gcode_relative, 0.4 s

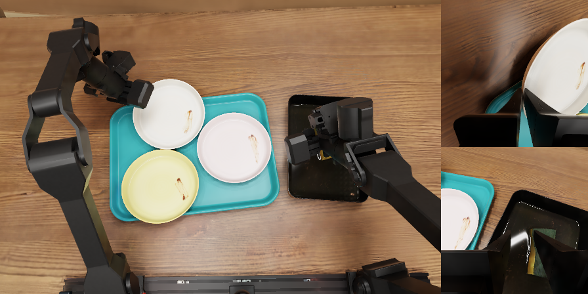R 342 -169 88, 62 18 -76, 30 -95 2, 31. L 447 265 42, 0 -35 -94, -38 -87 32, 1. Camera 62 39 786, 33 1 -94, -2 -100 -2

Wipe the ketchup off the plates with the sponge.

T1 G91 G1 X-13.0 Y-38.4 Z-1.5 A-0.1 B0.9 C-5.7 S67.0
T2 G91 G1 X0.0 Y0.0 Z0.0 A0.0 B0.0 C0.0 S0.0
